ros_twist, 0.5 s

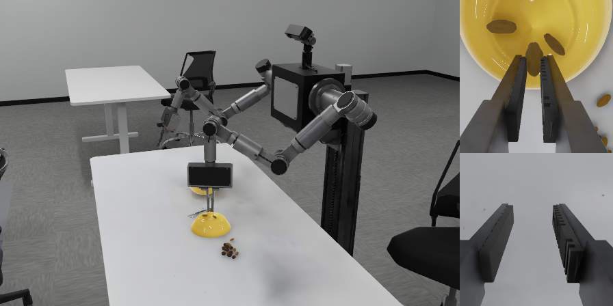R 547 -388 153, 42 0 -91, -1 -100 0, 24. L 486 213 91, 1 0 -100, -92 39 -1, 9. Camera 940 1680 869, -32 -88 -34, -94 34 0

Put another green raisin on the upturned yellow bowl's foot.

right_twist: {linear: {x: 0.000, y: 0.000, z: 0.000}, angular: {x: 0.00, y: 0.00, z: 0.00}}
right_gripper: {position: 0.025}
left_twist: {linear: {x: 0.004, y: 0.007, z: -0.016}, angular: {x: 0.00, y: 0.00, z: 0.00}}
left_gripper: {position: 0.007}
